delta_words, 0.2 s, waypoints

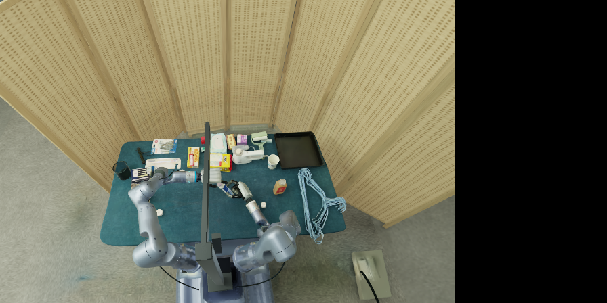R -26 1280 559, -99 -9 5, 6 -7 100, 31, tips -11 96 125, -22 126 148, -25 79 87, -35 84 69, -49 88 54. L -61 1213 562, 41 91 -2, 91 -40 10, 51, tips -13 79 139, -3 121 160, 12 71 99, 28 78 86, 43 81 74. Camera 1384, -1 84 54, 100 2 0

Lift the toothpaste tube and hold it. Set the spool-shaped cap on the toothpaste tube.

R left 1 down 2 near 1 tipaway 0 close 7t500500500i500500500 L right 1 down 1 near 3 tipaway 0 open 8t500500500i500499500
